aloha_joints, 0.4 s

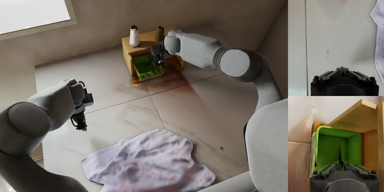R joints 38 80 -121 40 67 -2 -36, 800 -124 54, 45 20 -87, 88 4 47, 10. L joints 122 65 -51 -79 -57 15 47, 532 283 42, 1 0 -100, -100 0 -1, 2. Camera 39 174 961, 52 -18 -83, -33 -94 0
[2.130, 1.131, -0.893, -1.386, -0.995, 0.264, 0.821, 0.03, 0.655, 1.393, -2.110, 0.698, 1.165, -0.030, -0.636, 0.11]

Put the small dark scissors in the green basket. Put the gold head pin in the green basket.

[2.130, 1.131, -0.893, -1.386, -0.995, 0.264, 0.821, 0.00, 0.652, 1.393, -2.107, 0.698, 1.163, -0.030, -0.636, 0.26]
